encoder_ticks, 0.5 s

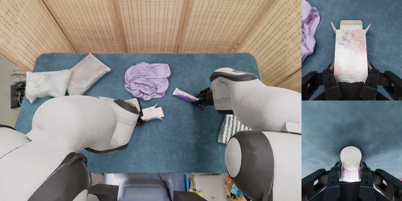R joints 0 33 -6 -121 73 142 -1, 576 -232 23, 23 53 -81, -92 40 0, 29. L joints -18 23 -4 -137 -94 160 93, 457 50 23, 17 -47 -87, -94 -35 0, 53. Camera 225 -13 873, 36 3 -93, 8 -100 0
2053,2420,1979,667,2883,3660,2039,29,1838,2312,2006,490,984,3864,3107,53

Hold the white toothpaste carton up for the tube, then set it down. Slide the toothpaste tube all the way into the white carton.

2059,2366,1970,645,2831,3653,2096,0,1836,2249,2009,457,1076,3856,3006,13
